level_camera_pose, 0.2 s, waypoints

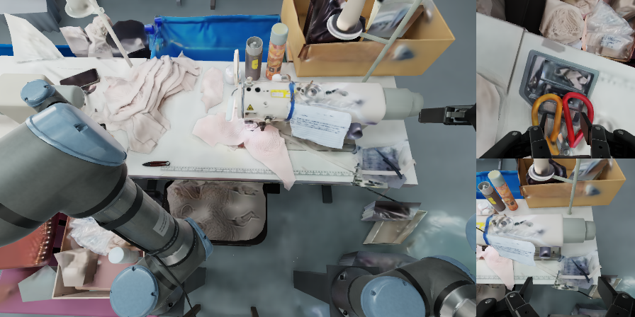R 422 483 285, 2 87 49, 100 -1 -3, 88. L -525 870 409, 0 100 0, -96 0 -29, 48. Camera 911, -1 93 37, 100 1 0
R606621321502587549600499497088 L369717352500600500404500471048

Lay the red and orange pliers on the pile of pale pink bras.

L369723352500600500404500471041
